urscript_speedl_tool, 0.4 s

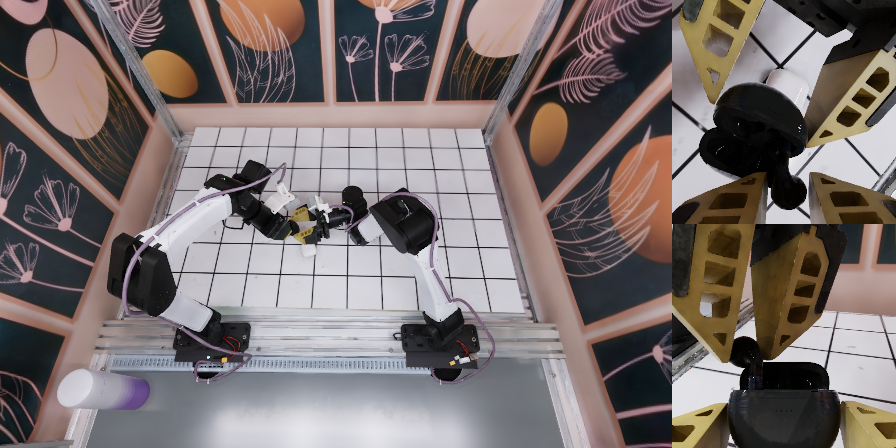R -134 843 469, -96 0 -26, -26 2 96, 50. L -162 815 442, 44 90 2, 65 -30 -69, 15. Camera 947, -2 87 49, 100 2 0

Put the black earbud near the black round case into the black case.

speedl(in_tool([0.000, 0.000, 0.000, 0.00, 0.00, 0.00]), a=5) # right
rq_move(154) # right
speedl(in_tool([0.000, 0.001, 0.001, 0.00, 0.00, 0.00]), a=5) # left
rq_move(224) # left
